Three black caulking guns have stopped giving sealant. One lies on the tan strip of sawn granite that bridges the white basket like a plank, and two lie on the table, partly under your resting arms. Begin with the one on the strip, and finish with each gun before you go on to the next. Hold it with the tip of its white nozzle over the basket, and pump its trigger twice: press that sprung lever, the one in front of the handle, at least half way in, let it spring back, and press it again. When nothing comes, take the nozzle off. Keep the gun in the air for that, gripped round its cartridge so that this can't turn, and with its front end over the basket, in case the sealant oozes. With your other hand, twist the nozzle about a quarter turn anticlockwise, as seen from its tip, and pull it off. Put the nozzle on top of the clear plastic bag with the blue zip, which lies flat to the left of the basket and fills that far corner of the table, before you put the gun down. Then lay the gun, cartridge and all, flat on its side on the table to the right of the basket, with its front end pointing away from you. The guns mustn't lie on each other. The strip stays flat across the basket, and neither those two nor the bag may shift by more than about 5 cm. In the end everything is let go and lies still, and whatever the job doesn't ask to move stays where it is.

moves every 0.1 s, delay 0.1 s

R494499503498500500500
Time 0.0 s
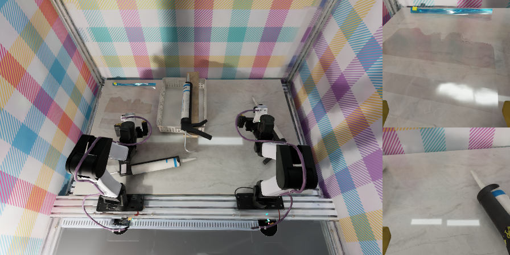C559 R576717397496541591600506502100 L425727392481545587598507517100

R487497506496500501500
R476492510492500501500
R465484514491500501500
R466482513490501501500
R467485508488503501500
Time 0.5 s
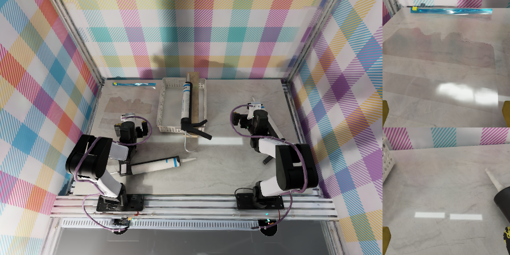C559 R565714400491547588600507506100 L425727392481545587598507517100

R469488503486504500500
R467488502485504500500
R466488501484505499500
R467492499483505499500
R471497496483505498500
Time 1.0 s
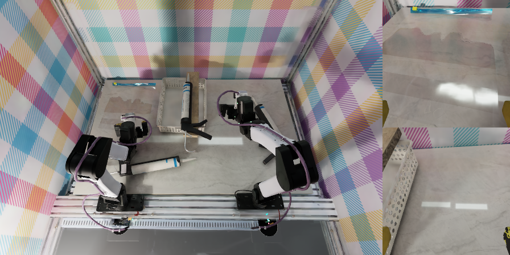C559 R548705404489558581599509506100 L425727392481545587598507517100

R472498494483505498500
R470496493483505498500
R474496494485505498500
R473495492486505498500
R472496490485505497500
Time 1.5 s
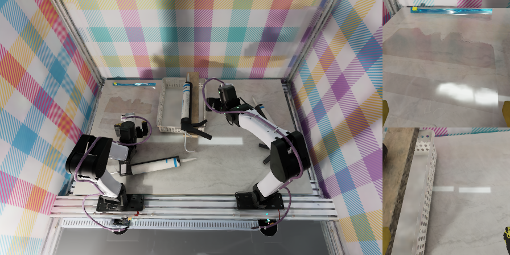C559 R534701404489570571599511504100 L425727392481545587598507517100

R477497491487504497500
R474496489487504497500
R474496487486504496500
R479497490488504496500
R476498488488504496491
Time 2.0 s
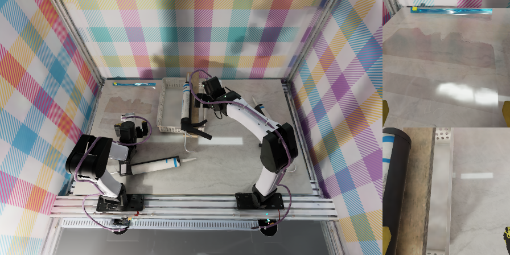C559 R519696403489578561599512503100 L425727392481545587598507517100

R476500486487504496491
R482501488490503496494
R480502487490503496500
R484504486489503495500
R482502489490503496500
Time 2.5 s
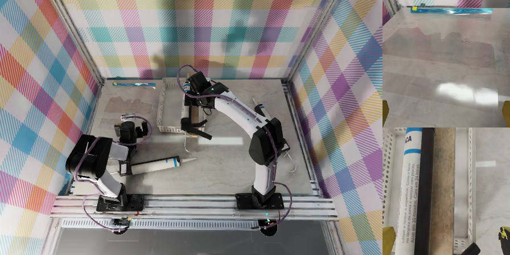C559 R509694401490584553599512500091 L425727392481545587598507517100

R484505487491502496500
R489507485491502495500
R490507487492502495500
R491506489493502496500
R493507489494502496500
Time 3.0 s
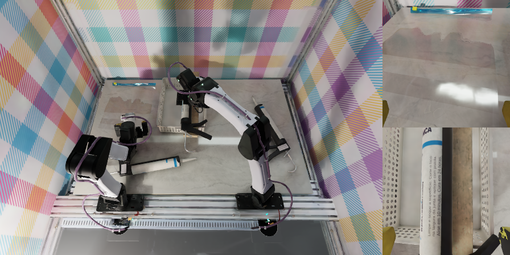C559 R502694399490587548599512499091 L425727392481545587598507517100

R496506490495502496500
R496506491495501496500
R495506491495501497500
R494506491495501497500
R497507491495501497500
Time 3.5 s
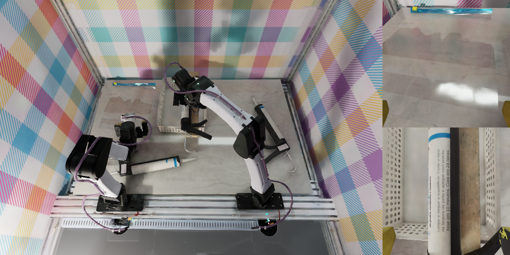C559 R499694398491588546599511498091 L425727392481545587598507517100

R498506492496500497500
R501506493496500497500
R500505494497500497500
R500505494497500497500
R500505494497500497500
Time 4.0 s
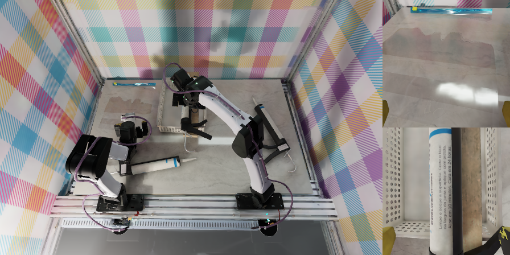C559 R498694397492589544599510497091 L425727392481545587598507517100

R500505495497500498500
R501504496
R501501498
hold
hold
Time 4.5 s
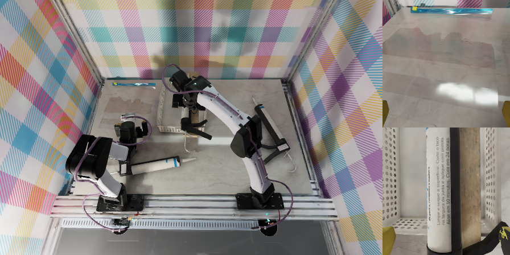C559 R498696396494591542600508497091 L425727392481545587598507517100

hold
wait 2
R496507508501499499494
R492514515501499498494
R492526520
R495535523
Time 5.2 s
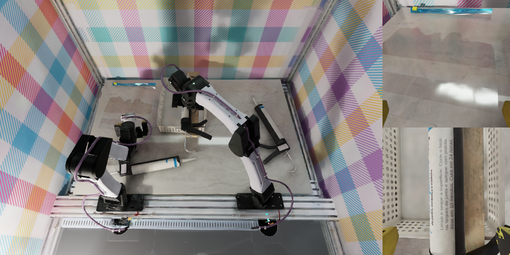C559 R496700398495591541600507497086 L425727392481545587598507517100

R499525518
R499527521
R499532525
R500529523
R501530521
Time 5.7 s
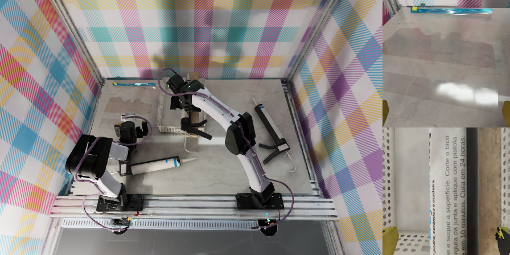C559 R494710403495591541600506497086 L425727392481545587598507517100

R500526518
R500519516
R501517514
R502512511501499500460
R503510508500499500460
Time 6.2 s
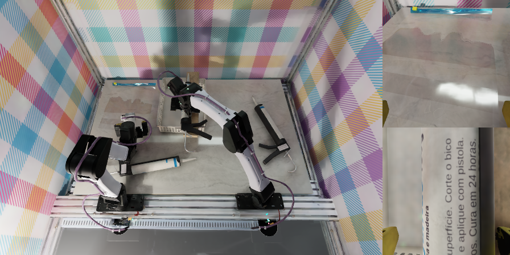C559 R494716407495591542600506497068 L425727392481545587598507517100

R503508507500499500460
R498507507501498502460
R497506507501499503460
R497506507501499503460
R498498505
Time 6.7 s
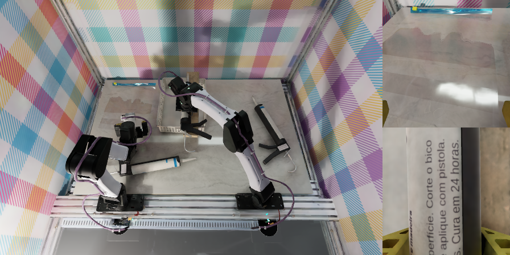C559 R495716407498591541600504497050 L425727392481545587598507517100

R500489503
R502478500501498503490 L501497499501501500500
R503467498501498504490 L502495498
R505457496499494508490 L508482493504506499500
R507448494497491512490 L513468490508511498500
R509437491497487517490 L525457485512516498500
R510425487497485521490 L536455484513520498500
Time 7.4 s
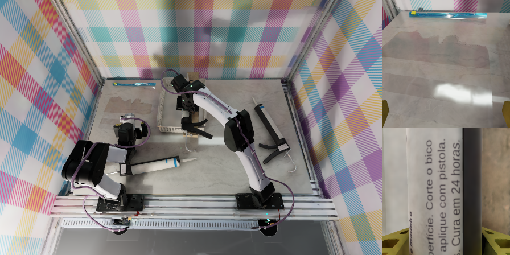C559 R496715406490593534599510501049 L427720388487539591599505512100

R508428488500487519490 L530473488508516499500
R506427485502488519490 L534483489506516500500
R503426484504488519490 L537489489504515500500
R503426483504488521490 L544485487506516500500
R504429481504488521490 L546478488508516499500
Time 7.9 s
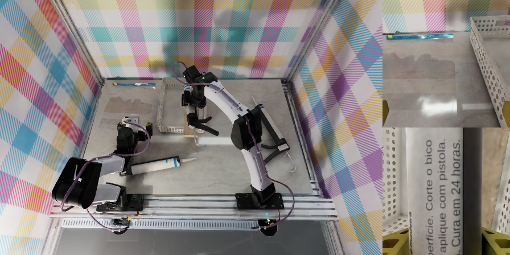C559 R499707404473593523596525509049 L439713384504532595600503495100

R507433483504490520490 L545480489508514499500
R508436484504490520490 L545482488508513499500
R504440486506492517490 L531484492507509499500
R503442484505492517490 L528483493508507499500
R502442483505492518490 L530482492509506498500
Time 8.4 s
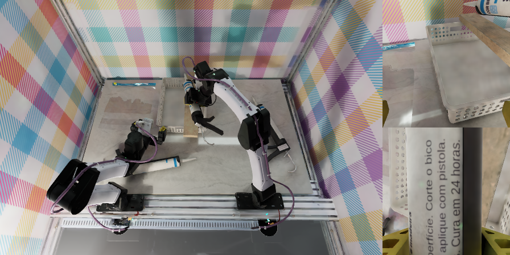C559 R503702401459590515591540514049 L457710379524527593597503474100

R503441481505491520490 L540482488509508498500
R504442484506493518490 L528485492508505498500
R504441485507493519490 L525485493508504498500
R503440484507492520490 L527483492508504497500
R504441481506491522490 L538483487508508497500
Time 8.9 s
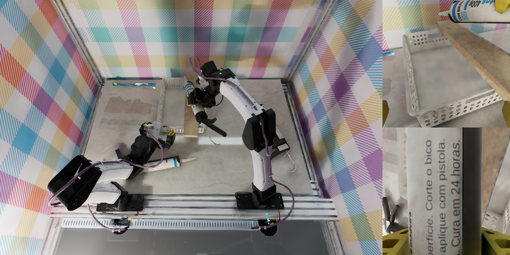C559 R506700397449586507586550515049 L471708373536523591592505462100

R501442484507492520490 L528483491508505497500
R502443483507492520490 L527480492509504497500
R501444481507492521490 L530477491510505496500
R503445477506491523490 L539476487510508495500
R502445481507493521490 L530476493509505495500
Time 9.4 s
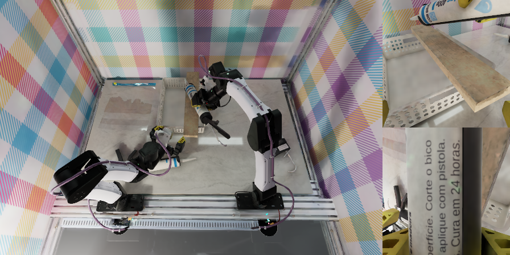C559 R509698393440580500579560514049 L484709366548520586586507450100

R502444481507492522490 L530472493509505494500
R501444479507492523490 L533471490510505493500
R503445474506491524490 L540472485510508494500
R501446477507492521490 L531476490509505494500
R501446476507492522490 L530474490509505494500
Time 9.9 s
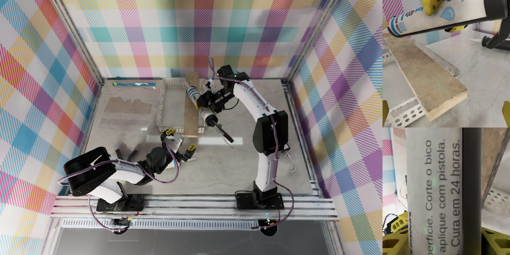C559 R513697390432573495572568514049 L495707360557516581580509441100

R501447473506492524490 L532473488509506493500
R503450469504492525490 L540473483509508494500
R501450474505493522490 L531475488508506494500
R500449475506493523490 L531477488508505494500
R500449473505493524490 L533478486508506494500
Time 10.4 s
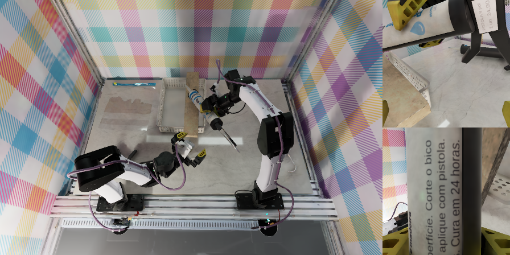C559 R516696384424564490562577515049 L508704353566510574573512433100

R502450468503493525490 L540478480508508494500
R500450473504494523490 L530477485507506493500
R499450474504495522490 L526477487506505493500
R499450474504495522490 L524479488506504493500
R499451474504496522490 L526481486506504494500
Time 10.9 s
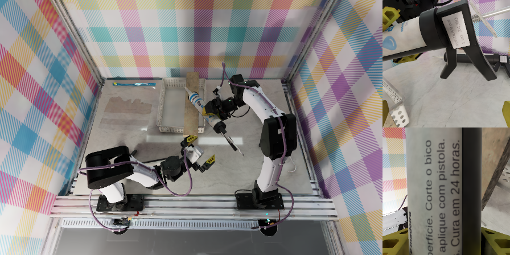C559 R518696379418555485553584515049 L519702346574505567566515426100

R500451476504497521490 L524483487505504494500
R499451478504497520490 L519483491504503494500
R498451481504497519490 L516483494504502494500
R498451482504497519490 L514483494504501494500
R498453481503498518490 L514485494503502495500
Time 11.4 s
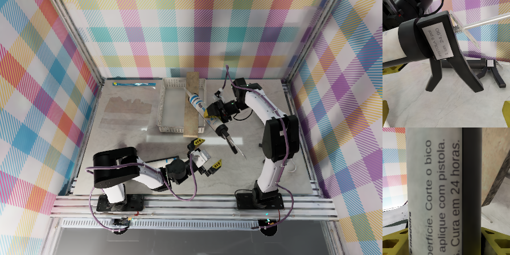C559 R519695377414549484547587516049 L525701341578503563562517423100

R499454480502498517490 L513485494503502495500
R499454480502498517490 L512485495503501495500
R499453481503498517490 L513487493503502495500
R498454481502499517490 L511487495503501495500
R498454482501499516490 L508486497502500495500
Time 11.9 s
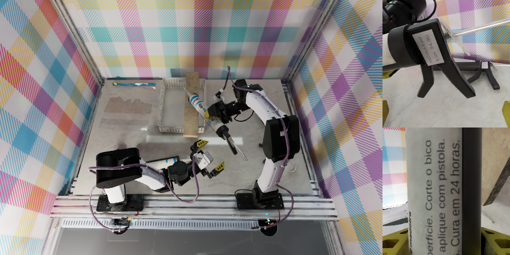C559 R519695375413546483544588517049 L528701339579502561560518422100

R497454483502499515490 L507485499502500494500
R497453486502499515490 L506485500502500494500
R497453486503499515490 L506485500502500494500
R497456486502499514490 L506486500502500495500
R497463488501499513490 L505489500502500496500
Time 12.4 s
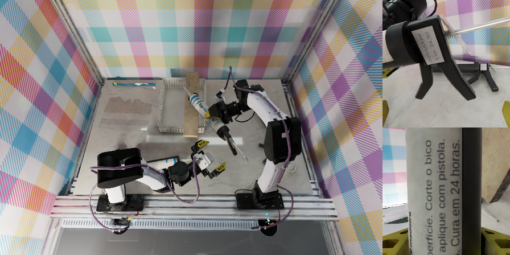C559 R519690374411543484540590518049 L529699339579499561560517422100

R497473491500499510490 L503493499
R497484495499499508490 L501498500
R498492499499499505490
R498496501500500503490
R499498501
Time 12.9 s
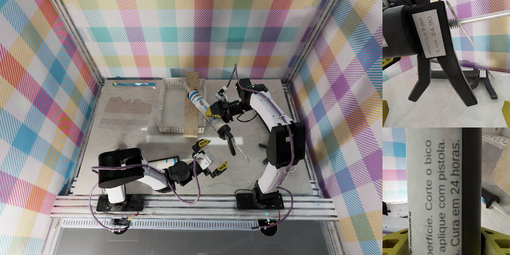C559 R519684371408535483532593518049 L529697339579496561560516422100

R499500502
R500501502
R500501502
R500501502
R500501502
hold
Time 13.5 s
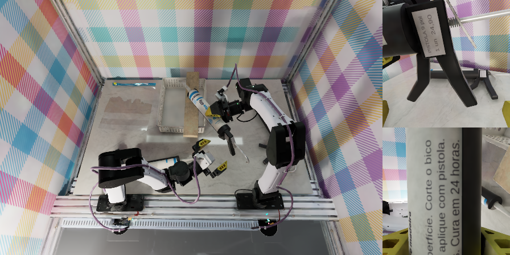C559 R519683371408534484531593519049 L529697339579496561560516422100

hold
hold
hold
hold
L508500504499503500500
L515500509499506500500
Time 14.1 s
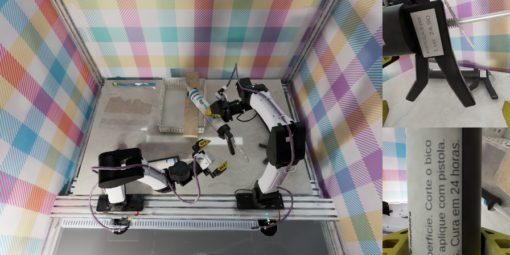C559 R519683372407534484531593519049 L530697339579496561560516422100

L519501515499507501500
L519506519499507503500
L515509516498504504500
L511510512498502504500
L511510508498502504500
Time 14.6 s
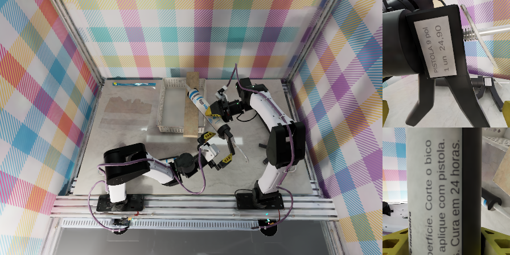C559 R519683372407534484531593519049 L535695347580494560560516422100

L511509507498502503500
L513509508498502503500
L514508508498503503500
L514508508498503503500
L514508508498503503500
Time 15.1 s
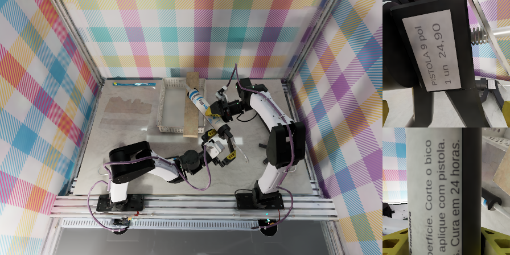C559 R519683371407534484531593519049 L539695350579494561561516422100

L510512505494504501500
L506516502490505499500
L502519501487506496500
L502519501485506494500
L500520502485505493500
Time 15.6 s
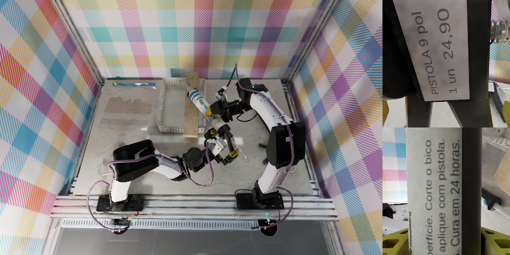C559 R519683371407534484531593519049 L542698353580496560560508420100

L499517502486505492500
L500512499488504492466
L501509497489503492466
L502506494489503492462
R501504497495500497490 L503502492490503491478
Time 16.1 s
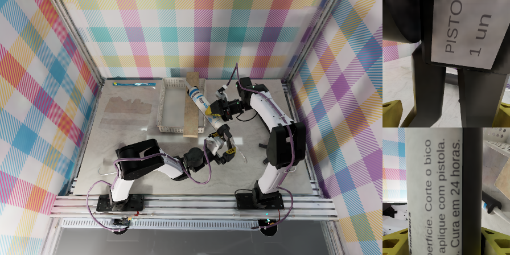C559 R518682372407533485529593524049 L543703353582499558557490419068

R501505497494500497490 L503501493489502491471
R501505497494500497490 L503499492488502490479
R501504497494500498490 L501498496491501492479
R500503498495500499490 L500498499494500494483
L499499502496499496483
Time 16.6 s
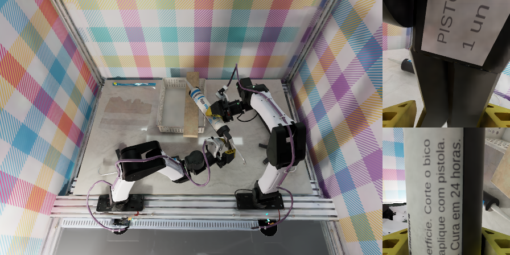C559 R519683371408536484532592521049 L544704349583498555553477419051

R498499501 L498499504497499497483
R498499501 L498499504497499497490
R498499501 L496500507502498500529
R498498501 L494501510506498503529
R498496502 L493502511509497506533
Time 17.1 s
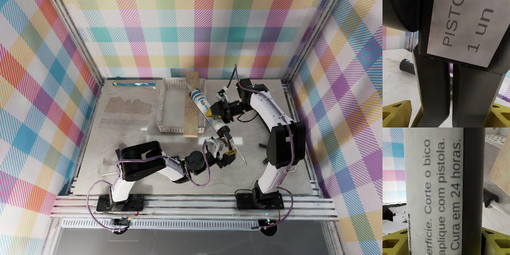C559 R520686371409539483537592512049 L544702350583495556554480418082

R496489505507499506490 L493509510509498509510
R496488504508499506490 L493510510510498511512
R496488504508498507490 L493512510509498512500
R497490503507499505490 L494513507507499511500
R499496502505499501490 L497513501505500510500
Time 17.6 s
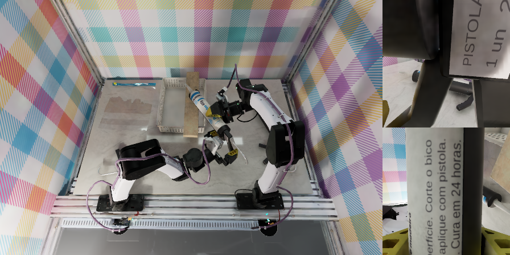C559 R519684371408534483532594516049 L542701354581494558558491419099

L498513498503501508500
L499513497502502507500
L499513496501502507500
L501513494497502504466
L502513493492503500466
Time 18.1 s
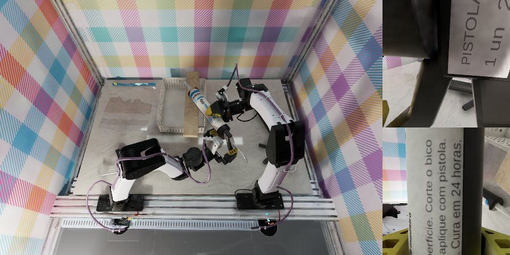C559 R519683372407532483529594519049 L542701354580494559559495419097

R501503499 L503511490490503497460
R503510496495502494490 L504508490490503496476
R503512495493502494490 L505505488490503495471
R503511495492502494490 L506502487489504494478
R503510494492502495490 L505501490493503496484
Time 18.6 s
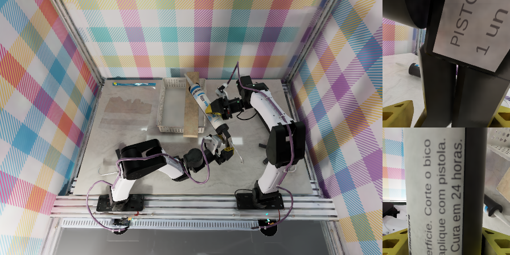C559 R518681373407532485528593525049 L543703352582496558555477420051

R502508495493501497490 L503501493496502498482
R501505495495500498490 L502501496498501500483
R501503496497500500490 L501501498499501501483
R501502496 L501501498
R500501497 L501501498
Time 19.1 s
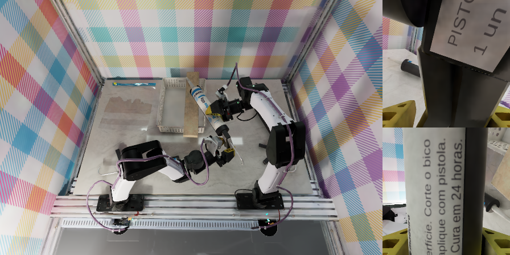C559 R519683373408535485532593520049 L544704351583497556553471420051

R500499498
R499498498
R499498498
R499498498
R499498498
R499498499
R499498499
R499498499 L499498501
R499498499 L499499501
R499498499 L499499501
L499498501
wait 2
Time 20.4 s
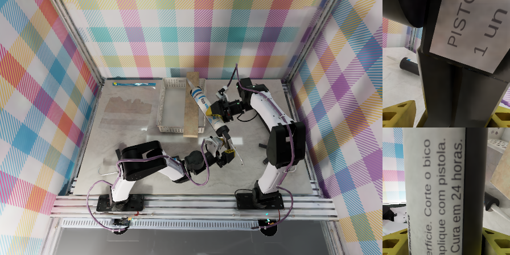C559 R519684372408535485532593520049 L544704350583498556553472420051

L497499503505499503528
L496498505508499506528
L495499506509499507532
R498492506506499504490 L494504507505499505510
R498492506506499504490 L494504507506499506511
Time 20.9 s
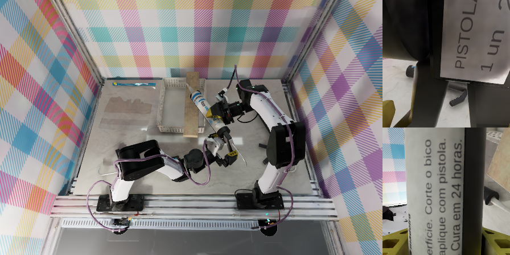C559 R520686370409537483535593513049 L543701351583496556556490418096

R498492506506499504490 L493505506505499506500
R498493505505499503490 L494505505503499504500
R499495505504499502490 L495506503
R500497505504500500490 L496507502496499500500
R500500504 L497508501495499499500
